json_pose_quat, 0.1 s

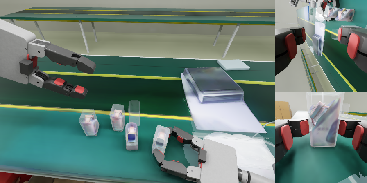R 402 -83 54, 43 90 -6, 90 -43 1, 51. L 510 188 312, -1 -89 -46, 0 46 -89, 106. Base. Head 0 42. Camera 134 2 602, 74 0 -67, 0 -100 -1
{"right": {"position": [0.402, -0.083, 0.054], "rotation": [0.362, -0.615, -0.393, -0.580], "gripper": 0.051}, "left": {"position": [0.510, 0.188, 0.312], "rotation": [0.004, -0.004, -0.856, 0.518], "gripper": 0.106}, "base": [0.000, 0.000, 0.000], "head": [0.000, 0.733]}

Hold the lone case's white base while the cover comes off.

{"right": {"gripper": 0.040}, "left": {"rotation": [0.005, -0.003, -0.855, 0.518]}, "head": [0.000, 0.732]}
